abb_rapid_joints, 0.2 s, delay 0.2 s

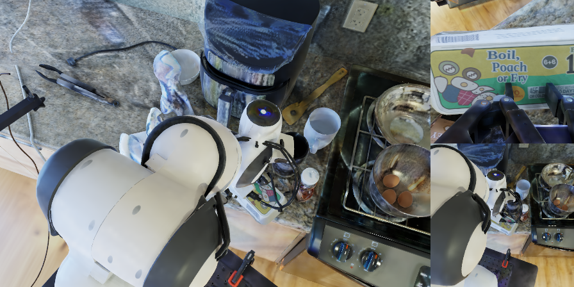R joints -3 -7 3 -161 -1 154 17, 374 4 50, 1 0 -100, 28 96 0, 41. Camera 9 -141 1040, 35 25 -90, 59 -81 0
MoveAbsJ [-2.8,-7.3,3.3,-161.2,-0.9,154.0,17.0], vmax, fine, tool0;
g_MoveTo 41.3;

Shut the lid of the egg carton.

MoveAbsJ [-3.6,-11.9,1.5,-160.4,-1.7,148.3,12.1], vmax, fine, tool0;
g_MoveTo 42.3;
